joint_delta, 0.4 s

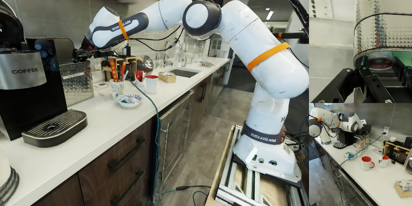R joints 4 46 8 -66 -9 157 2, 912 156 208, 69 14 -71, -19 98 0, 43. Camera 80 646 351, 49 -78 -40, -83 -55 5

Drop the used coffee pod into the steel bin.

R500500500501500500500518
